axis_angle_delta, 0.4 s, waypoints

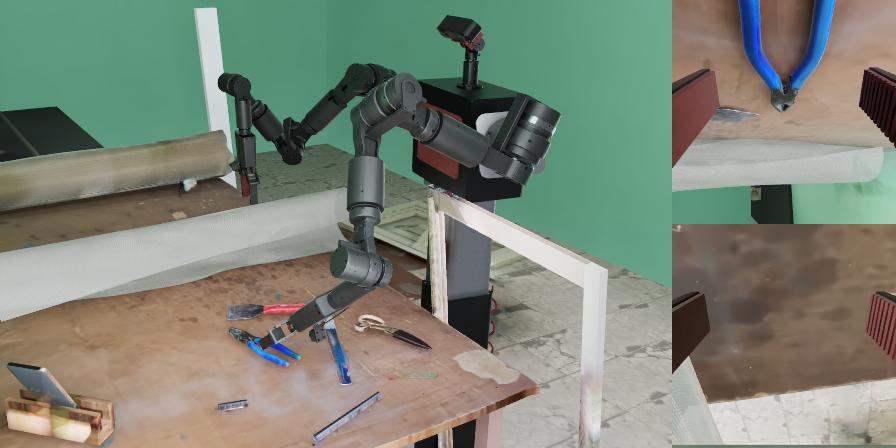R 428 -439 108, -4 -1 -100, 2 -100 1, 86. L 561 327 49, 38 -66 -65, 87 49 1, 80. Camera 940 1736 842, -32 -88 -34, -94 34 0

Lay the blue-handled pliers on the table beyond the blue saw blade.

right position: -0.1 0.1 -0.2; rotation: 0.10 0.98 0.14 0.1
left position: -0.5 0.8 2.5; rotation: 0.40 0.70 0.59 0.9; gripper: 8.0
